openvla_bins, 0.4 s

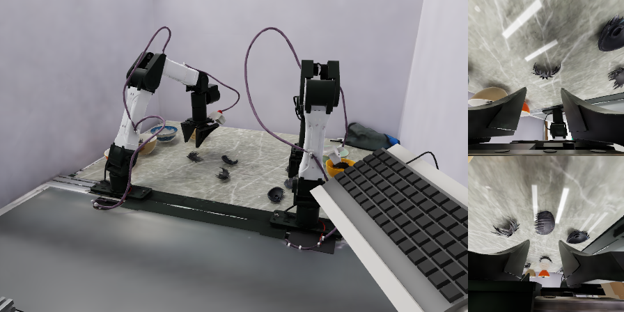R 205 46 1219, -1 91 41, -23 39 -89, 69. L -160 -58 1431, 1 91 41, 64 31 -70, 78. Camera 592, 0 -92 -40

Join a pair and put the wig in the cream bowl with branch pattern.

128 128 128 128 128 128 203 128 128 128 129 129 128 230
